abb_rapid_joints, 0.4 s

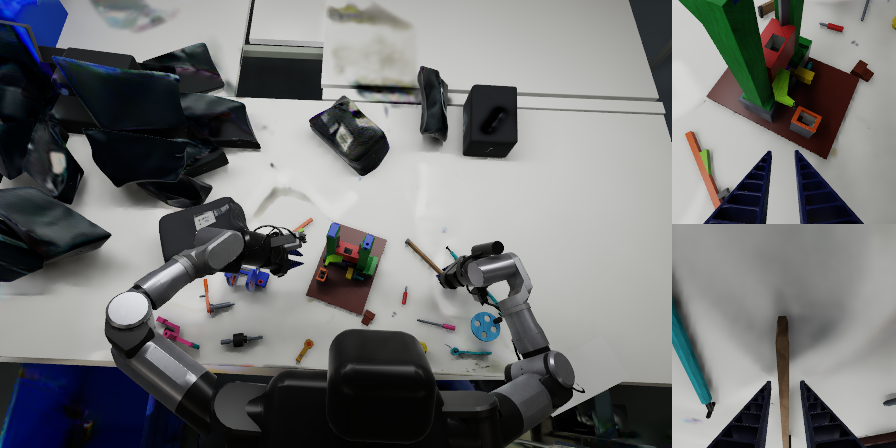R joints -30 -54 21 -88 -65 73 64, 421 -296 17, 17 18 -97, -70 71 1, 29. L joints -68 77 -74 -96 -52 -43 -25, 411 142 144, 12 -67 -73, -98 -19 1, 24. Camera 55 48 1298, 38 0 -93, 4 -100 2
T_ROB_R: MoveAbsJ [-29.8,-53.8,21.0,-87.6,-64.9,72.8,63.6], vmax, fine, tool0;
T_ROB_R: g_MoveTo 28.8;
T_ROB_L: MoveAbsJ [-68.4,77.0,-74.1,-95.6,-51.8,-43.0,-25.1], vmax, fine, tool0;
T_ROB_L: g_MoveTo 24.0;

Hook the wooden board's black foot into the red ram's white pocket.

T_ROB_R: MoveAbsJ [-30.0,-53.6,21.3,-87.6,-64.3,72.8,64.1], vmax, fine, tool0;
T_ROB_R: g_MoveTo 0.0;
T_ROB_L: g_MoveTo 24.5;
